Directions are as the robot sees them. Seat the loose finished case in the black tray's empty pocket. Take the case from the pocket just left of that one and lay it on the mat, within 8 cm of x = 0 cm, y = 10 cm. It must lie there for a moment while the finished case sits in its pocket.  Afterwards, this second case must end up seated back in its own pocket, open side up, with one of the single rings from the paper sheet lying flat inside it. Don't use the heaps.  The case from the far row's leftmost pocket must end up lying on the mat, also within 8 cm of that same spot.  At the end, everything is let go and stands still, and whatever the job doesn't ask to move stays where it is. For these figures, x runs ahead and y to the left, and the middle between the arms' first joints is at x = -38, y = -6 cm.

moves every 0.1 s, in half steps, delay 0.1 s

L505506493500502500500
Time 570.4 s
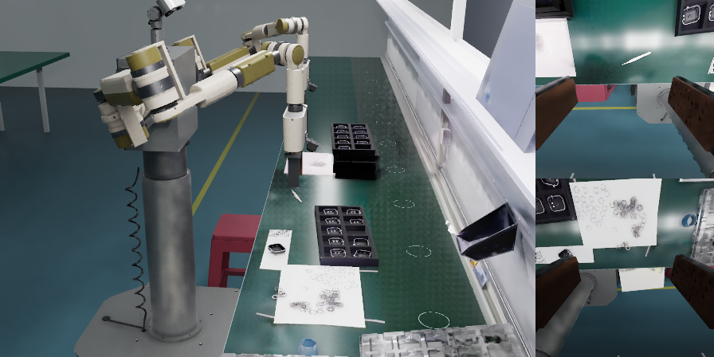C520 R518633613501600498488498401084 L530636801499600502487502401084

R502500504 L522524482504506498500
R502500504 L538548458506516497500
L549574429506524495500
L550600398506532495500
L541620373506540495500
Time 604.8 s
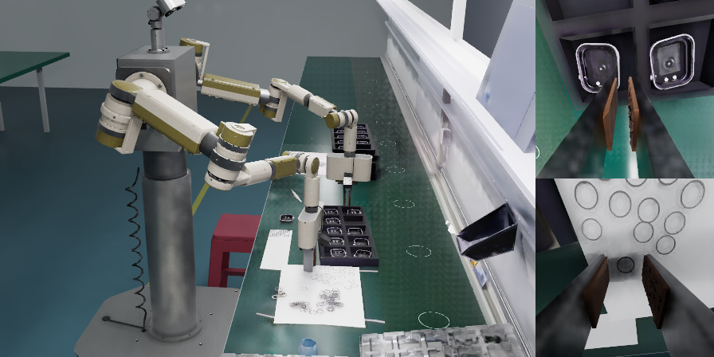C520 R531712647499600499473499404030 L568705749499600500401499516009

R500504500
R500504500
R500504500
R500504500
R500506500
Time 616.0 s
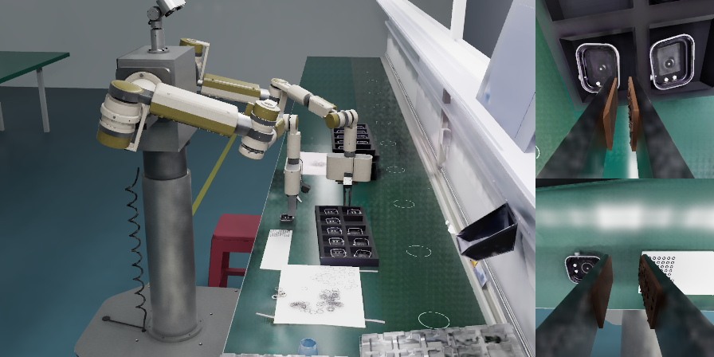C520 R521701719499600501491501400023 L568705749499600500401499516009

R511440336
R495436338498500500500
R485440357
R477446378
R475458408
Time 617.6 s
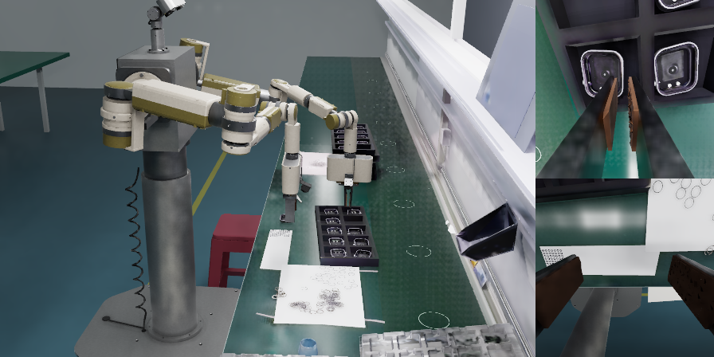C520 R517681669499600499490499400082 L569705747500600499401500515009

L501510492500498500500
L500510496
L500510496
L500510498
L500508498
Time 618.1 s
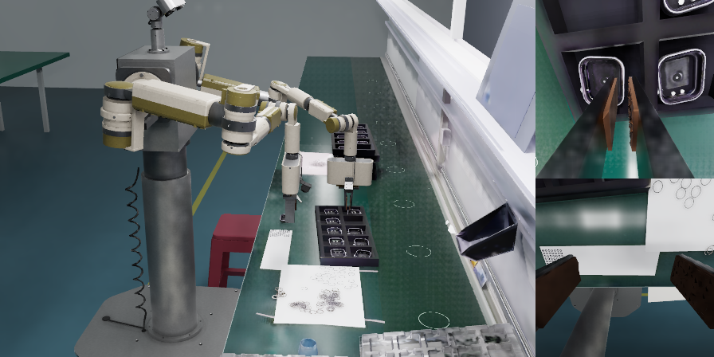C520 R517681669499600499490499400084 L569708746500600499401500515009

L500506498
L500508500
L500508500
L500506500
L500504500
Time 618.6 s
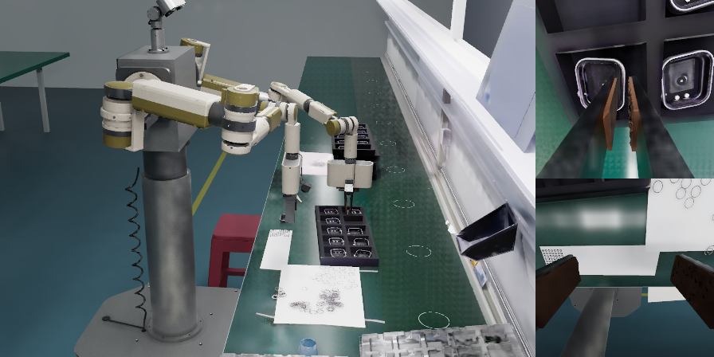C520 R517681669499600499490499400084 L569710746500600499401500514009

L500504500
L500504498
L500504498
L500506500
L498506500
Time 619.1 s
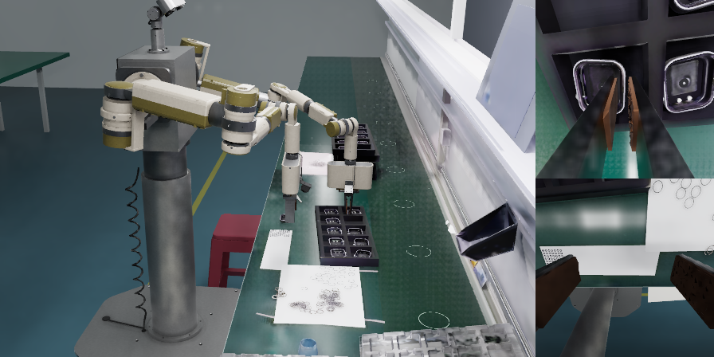C520 R517681669499600499490499400084 L569711746500600499401500514009

L498504500
L500504500
L500506500
L500506500
hold
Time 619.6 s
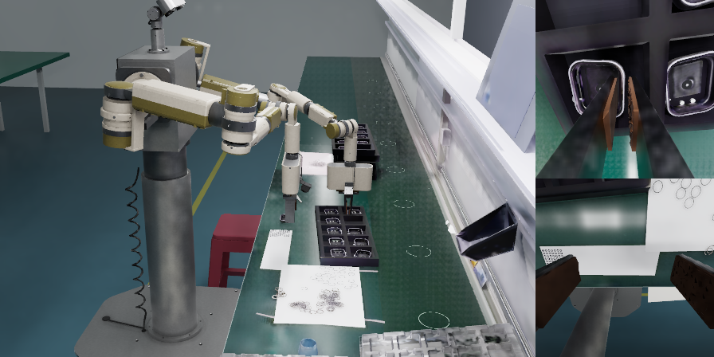C520 R517681669499600499490499400084 L569712746500600499401500514009

hold
hold
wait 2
L500500500500500500491
L500500500500500500491
hold
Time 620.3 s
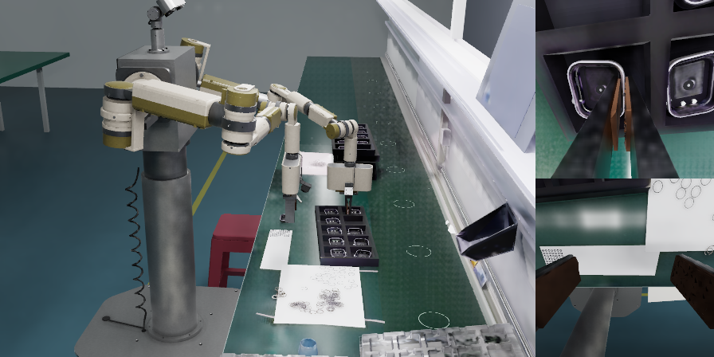C520 R517681669499600499490499400084 L569713746500600499401500514003

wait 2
L500488500
L500476500
L500472500
L500472500
L502482500
L502480500
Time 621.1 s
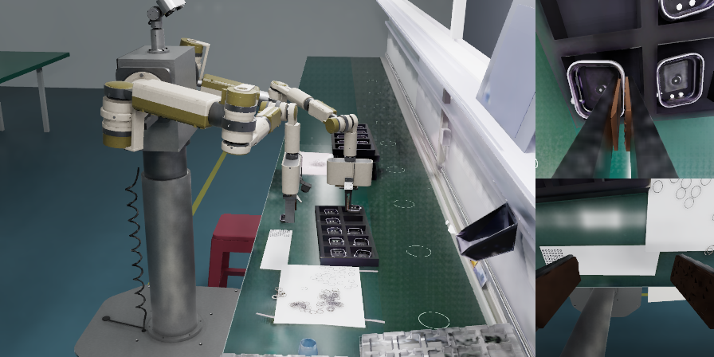C520 R517681669499600499490499400084 L569707745500600499401500515003

L500474500
L500472500
L502470500
L502480500
L500492500
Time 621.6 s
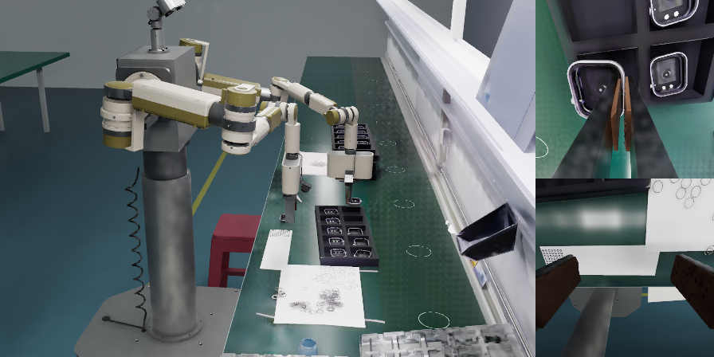C520 R517681669499600499490499400084 L569701745500600499401500515003

hold
hold
hold
L496500502
L482504504502500502498
L465510508
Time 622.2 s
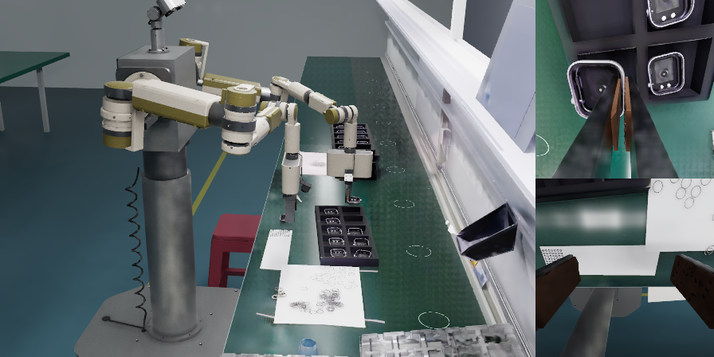C520 R517681669499600499490499400084 L568700745500600499401500515003

L447512511
L429514517502498502498
L416512521
L406510522
L400508524502500500498
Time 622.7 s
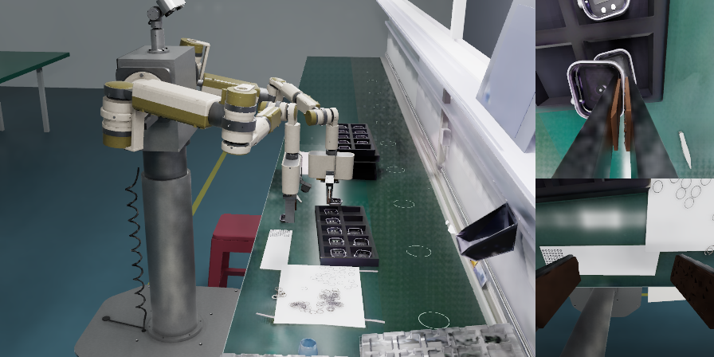C520 R517681669499600499490499400084 L550703749499600501401499514003

L396502527500498500498
L396498527
L402494526498500498498
L410492523
L426492522498498500498
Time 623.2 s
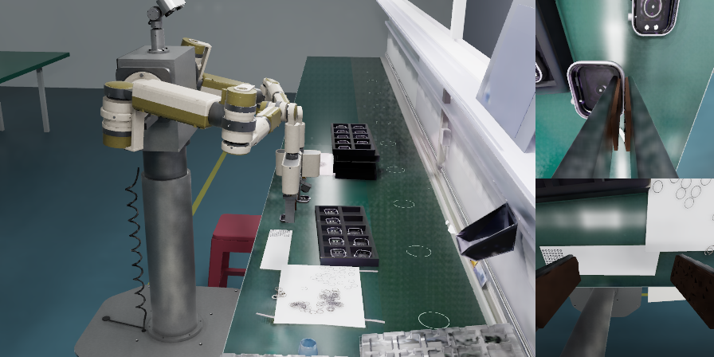C520 R517681669499600499490499400084 L523703756499600500401499512003

L445492516
L469494511
L488498503
hold
hold
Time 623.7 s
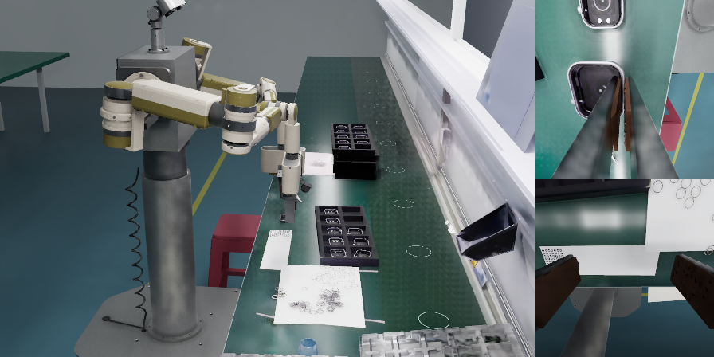C520 R517681669499600499490499400084 L513701758499600500401499512003

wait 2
L499508494
L499516488
L499512490
L497514494
L497516494
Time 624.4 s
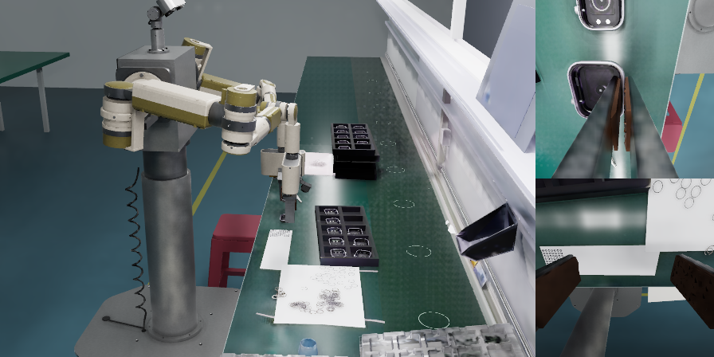C520 R517681669499600499490499400084 L513704758499600500401499511003

L497516494
L499514494
L500514496
L500512498
L500512498
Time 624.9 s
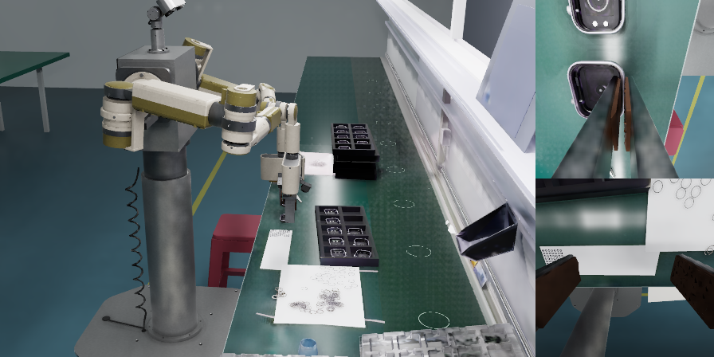C520 R517681669499600499490499400084 L512708756499600500401499511003

L498510498
L498510498
L500510498
L500508498
L500506498
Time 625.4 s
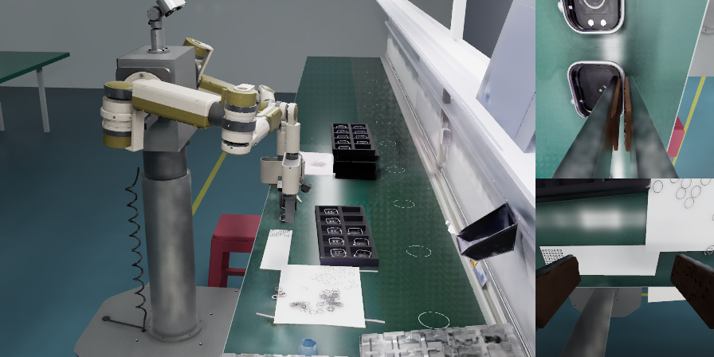C520 R517681669499600499490499400084 L512710756499600500401499511003

hold
L500504500
L500506500
L500504500
L498504500
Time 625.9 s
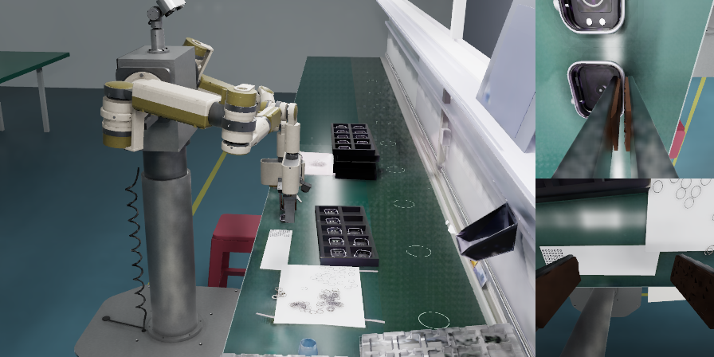C520 R517681669499600499490499400084 L512712756499600500401499511003

L500504500
L500504500
L500506500
L500506500
L500504500
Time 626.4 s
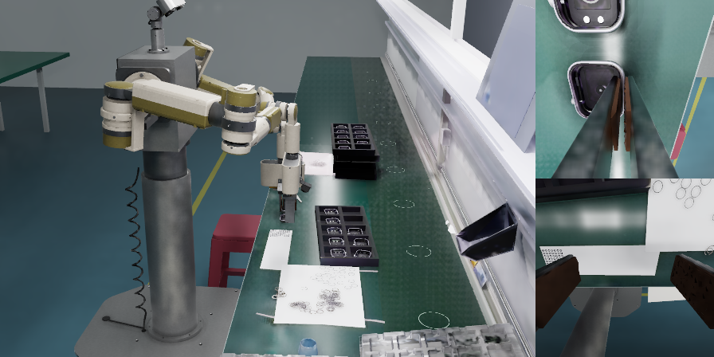C520 R517681669499600499490499400084 L512713756499600500401499511003

L500504498
L500504498
L498504500
hold
hold
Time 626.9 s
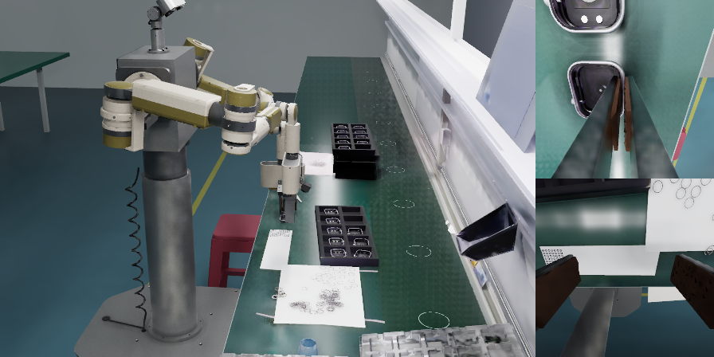C520 R517681669499600499490499400084 L512714756499600500401499511003

hold
hold
L500500500500498500514
L500500498500498500509
hold
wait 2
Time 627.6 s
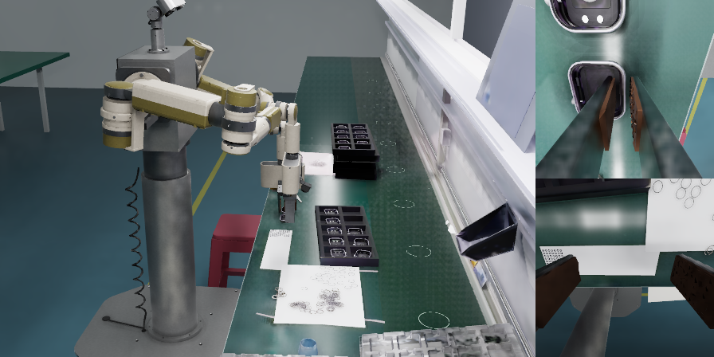C520 R517681669499600499490499400084 L512714756500600500401500510012

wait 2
L500488500
L500476500
L502472500
L502472500
L500476500
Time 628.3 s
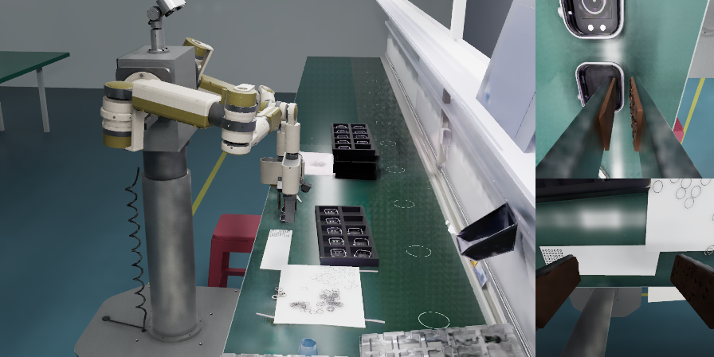C520 R517681669499600499490499400084 L512710755499600500401499510012

L502488500
L502498500
hold
hold
L497494472
L492484418500502500500
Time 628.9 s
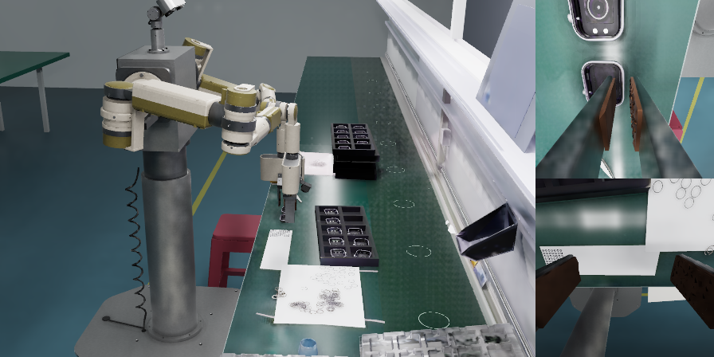C520 R517681669499600499490499400084 L512707755499600500400499510012

L490480404
L493488446
L497498488
hold
hold
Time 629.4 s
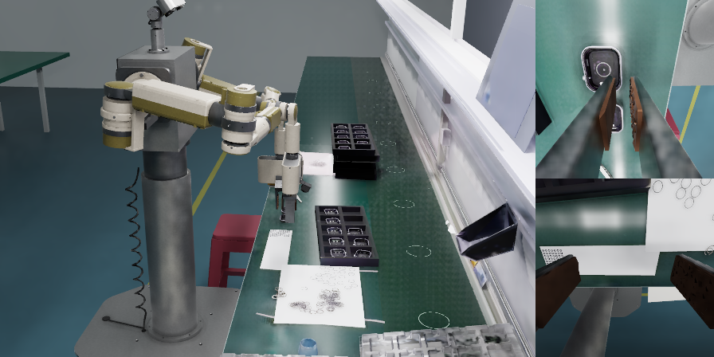C520 R517681669499600499490499400084 L510705741499600500401499511012

hold
L499504492
L499510486
L499508488
L497508492
L499512492
L499512492
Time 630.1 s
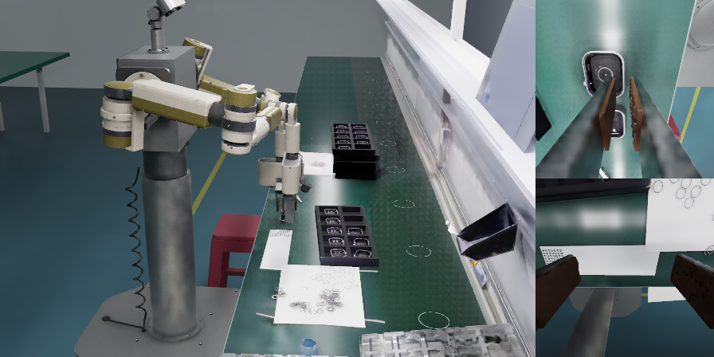C520 R517681669499600499490499400084 L511707740499600500401499511012

L497510494
L498510496
L500508498
L500508498
L500508498
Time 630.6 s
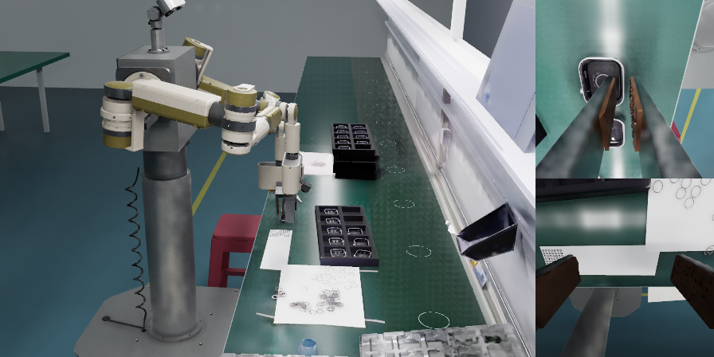C520 R517681669499600499490499400084 L510709738499600500401499510012

L500508498
L498506498
L498504500
L500504500
L500506500
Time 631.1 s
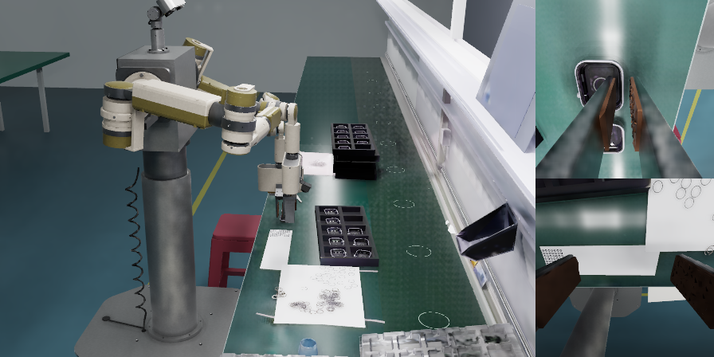C520 R517681669499600499490499400084 L510711738499600500401499511012

L500506500
L500504500
L500504500
L500504500
L500504500
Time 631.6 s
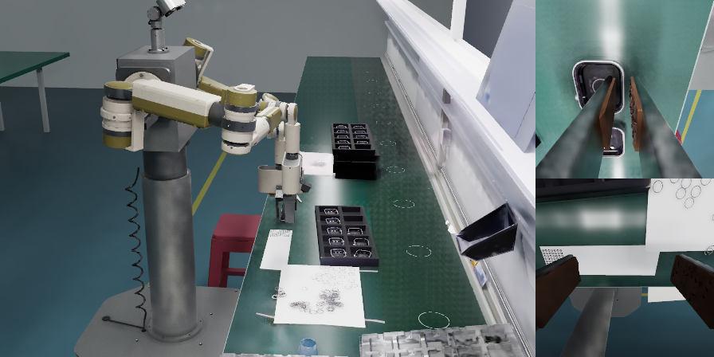C520 R517681669499600499490499400084 L510712738499600500401499510012

L500506500
L500506500
L498504498
L500504500
hold
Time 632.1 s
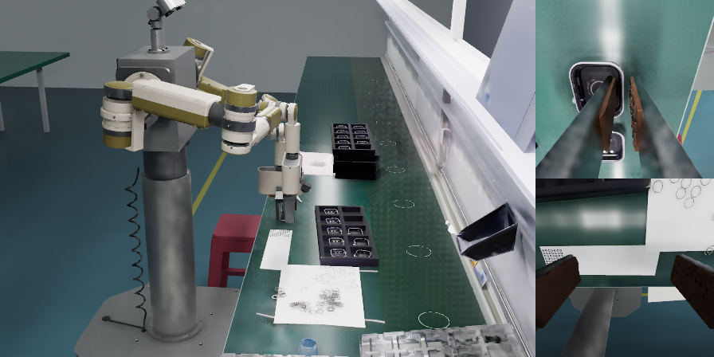C520 R517681669499600499490499400084 L510713738499600500401499511012

hold
hold
hold
L500500498500500500488
L500500500500500500488
hold
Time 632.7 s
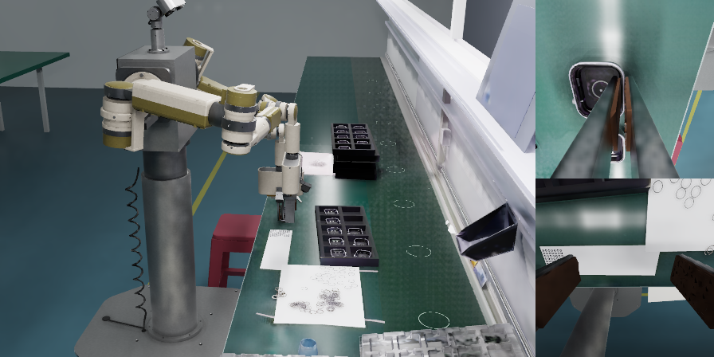C520 R517681669499600499490499400084 L511714738499600500401499511003

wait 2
L500488500
L500476500
L500472500
L500472500
L502472500
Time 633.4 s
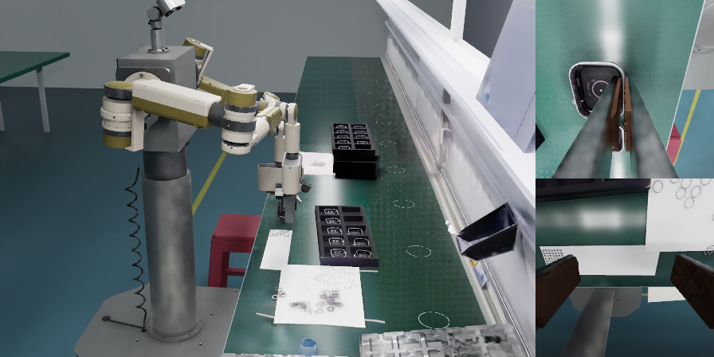C520 R517681669499600499490499400084 L510709737499600500401499511003

L502480500
L502480500
L500474500
L502472500
L502472500
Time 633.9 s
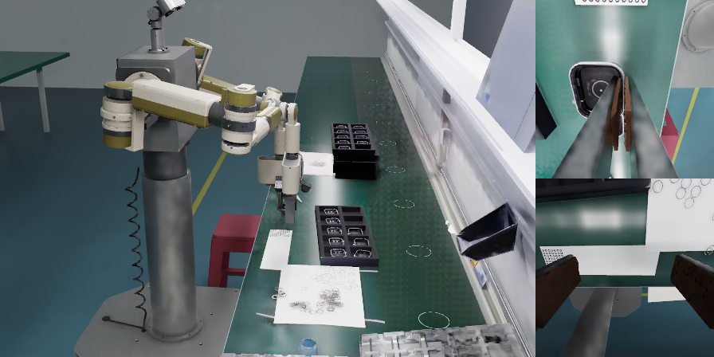C520 R517681669499600499490499400084 L510703737499600500401499511003

L502472500
L500480500
L500492500
hold
hold
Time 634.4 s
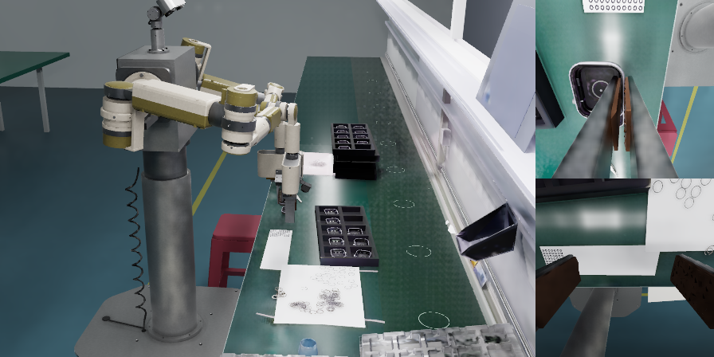C520 R517681669499600499490499400084 L510698737499600500401499511003

hold
L506502499
L523506494
L543508486500498500498
L562512480
L578514476502498502498
L586516475502496502498
L596516476502494500498
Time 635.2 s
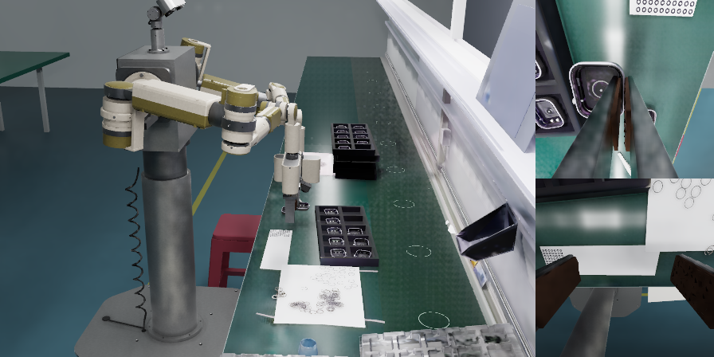C520 R517681669499600499490499400084 L526701734498600501400498509003

L600512478
L600508480500496500498
L597506486500494500498
L592504491500494500498
L582500494498494498498
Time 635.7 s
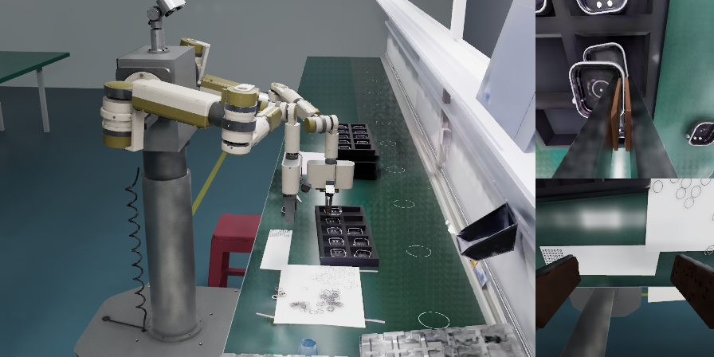C520 R517681669499600499490499400084 L552704729498600501400498505003

L570498499
L552498499498498498498
L540498500
L522498500
L508498499
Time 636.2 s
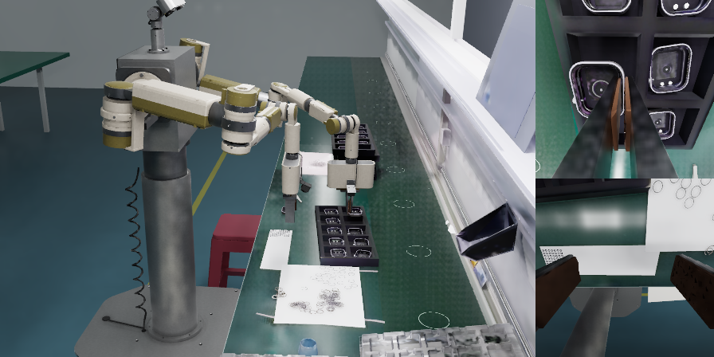C520 R517681669499600499490499400084 L568704729499600500400499502003

hold
hold
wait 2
L499506492
L494516479
L492518477
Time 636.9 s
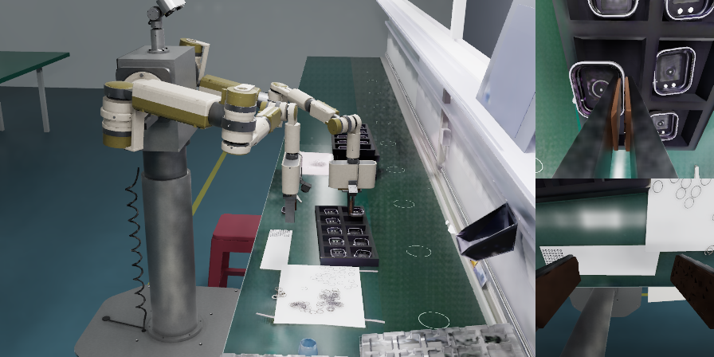C520 R517681669499600499490499400084 L568704727500600499400500502003

L495508488
L498502496
hold
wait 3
L502502500
hold
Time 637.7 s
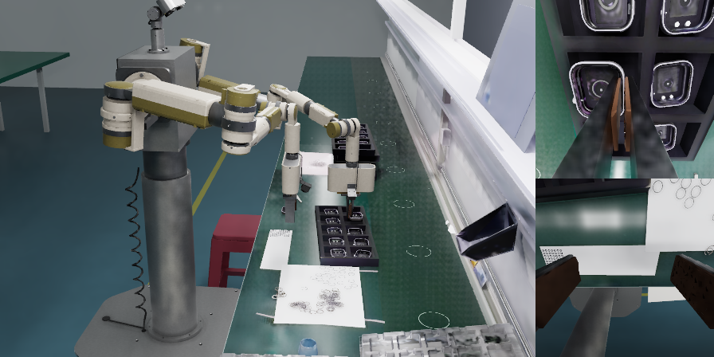C520 R517681669499600499490499400084 L567706725500600499400500502003

L500502500
L500504500
hold
L500506500
L500510500
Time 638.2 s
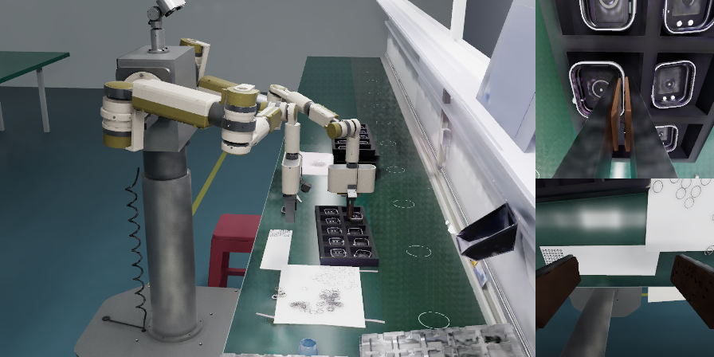C520 R517681669499600499490499400084 L567707725500600499400500502003

L502510500
L502508500
L500506500
L500506500
L500506500
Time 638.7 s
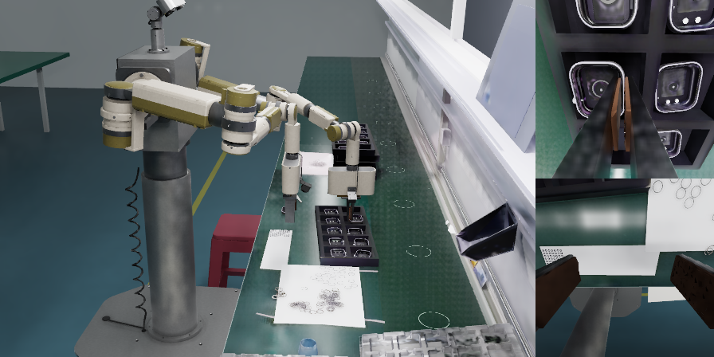C520 R517681669499600499490499400084 L568709725500600499400500502003

L500506500
L500506500
L502504500
L502504500
L500506500
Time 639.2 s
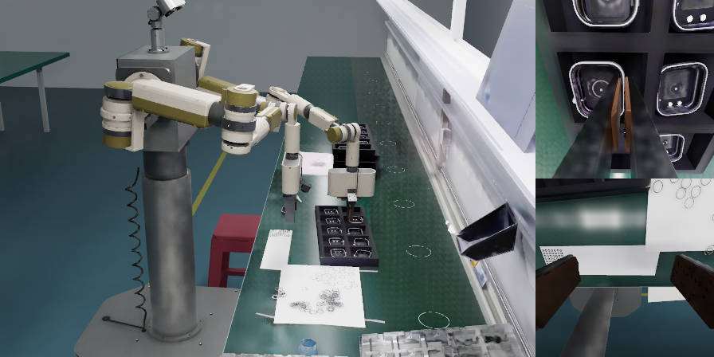C520 R517681669499600499490499400084 L568710725500600499400500502003

L500506500
L500506500
L500506500
L500504500
L502504500
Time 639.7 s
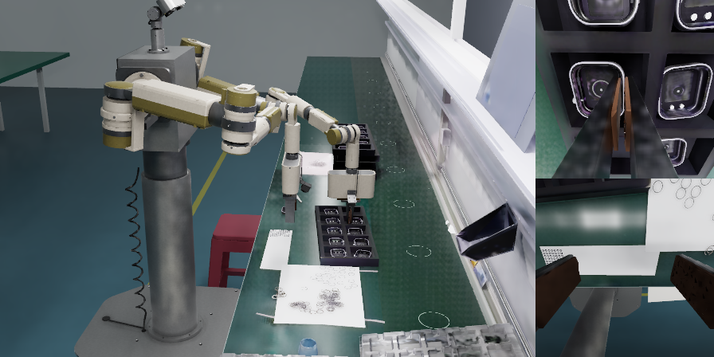C520 R517681669499600499490499400084 L568711725500600499400500502003

hold
hold
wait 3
L500500500500500500514
L500500500500500500507
hold
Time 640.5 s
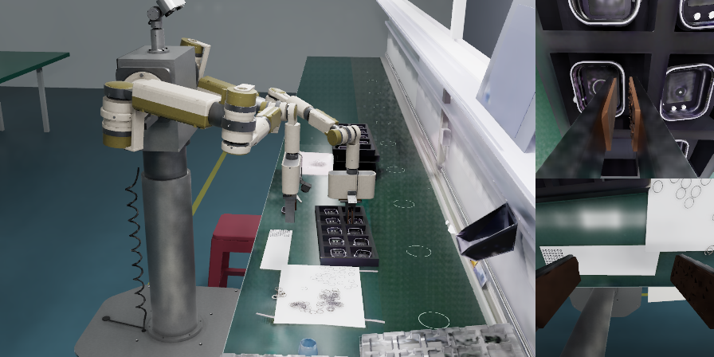C520 R517681669499600499490499400084 L568712725500600499400500502011

hold
hold
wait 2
L500488500
L500476500
L500472502
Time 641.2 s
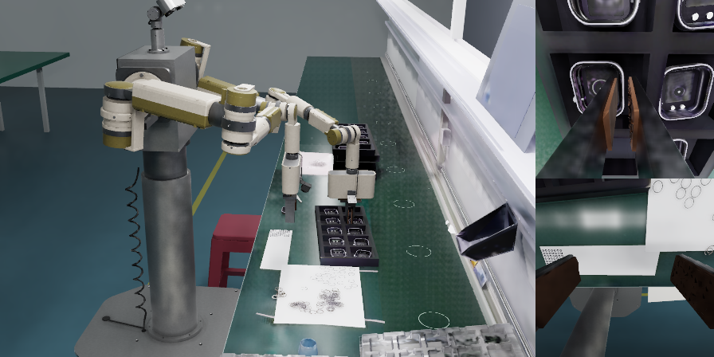C520 R517681669499600499490499400084 L567711724500600499400500503009

L500472500
L502472500
L502478500
L500490500
L500498500
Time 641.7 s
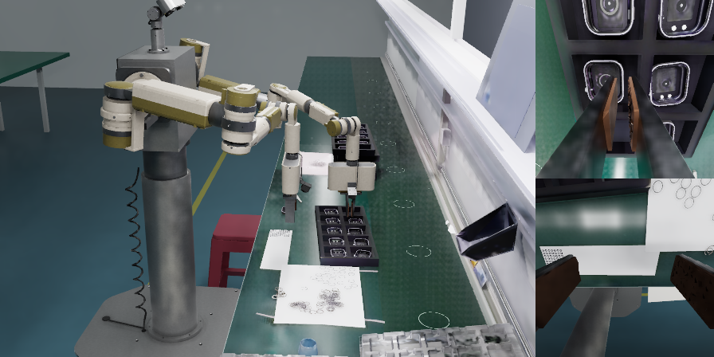C520 R517681669499600499490499400084 L567704724500600499400500503009

hold
hold
L500488504500500500540
L501476508500500500540
L501472510500500500540
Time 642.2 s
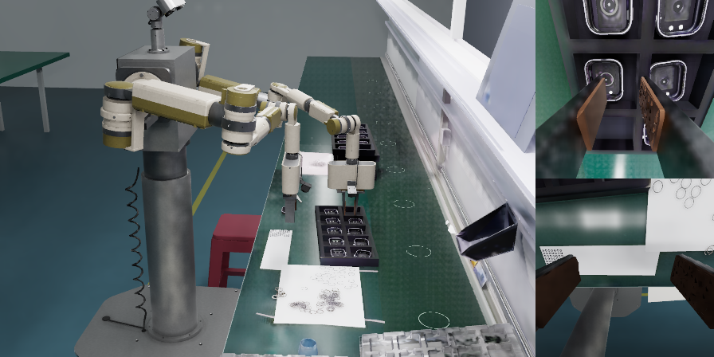C520 R517681669499600499490499400084 L567702725500600499400500503039

L501472508500500500535
L503472508500500500519
L503474508
L500484504
L501484506
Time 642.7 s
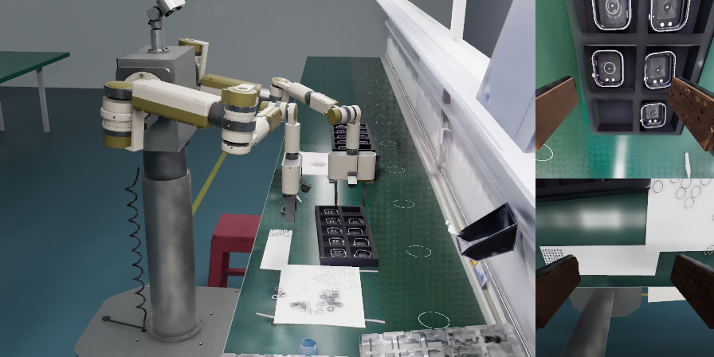C520 R517681669499600499490499400084 L567696727499600499400499503083

L501476508
L503472508
L501474508
L501474508
L503474510
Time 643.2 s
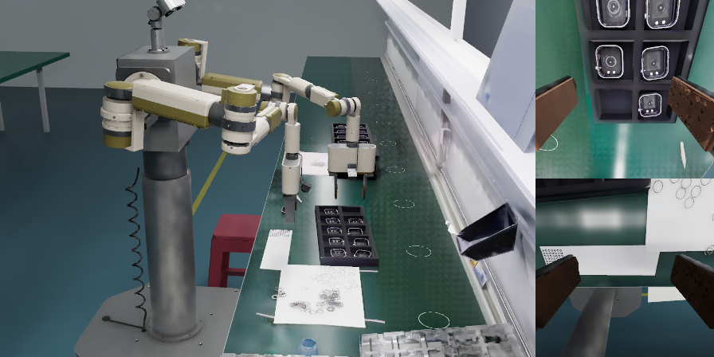C520 R517681669499600499490499400084 L567689728499600499400499503083

L503484506
L500496502
hold
hold
hold
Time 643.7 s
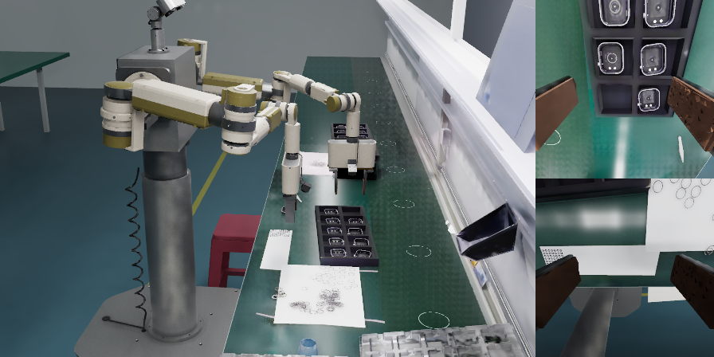C520 R517681669499600499490499400084 L567687729499600499400499503083

hold
hold
hold
hold
hold
